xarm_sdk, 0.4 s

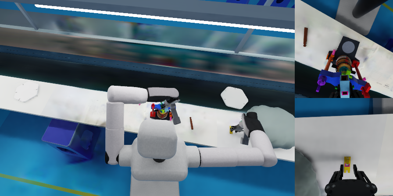R 263 -618 55, 0 0 -100, 21 98 0, 27. L 373 -65 241, 18 6 -98, -34 94 0, 24. Camera -113 34 1297, 47 3 -88, 2 -100 -2
right.set_servo_cartesian([262.7, -618.4, 55.2, -180.0, -0.1, 168.0])
right.set_gripper_position(331)
left.set_servo_cartesian([372.9, -64.8, 241.2, -179.7, 11.1, -160.3])
left.set_gripper_position(289)

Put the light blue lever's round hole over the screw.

right.set_servo_cartesian([262.8, -618.4, 55.3, -180.0, 0.0, 168.0])
right.set_gripper_position(314)
left.set_servo_cartesian([373.0, -64.3, 236.0, -179.8, 11.2, -160.3])
left.set_gripper_position(0)
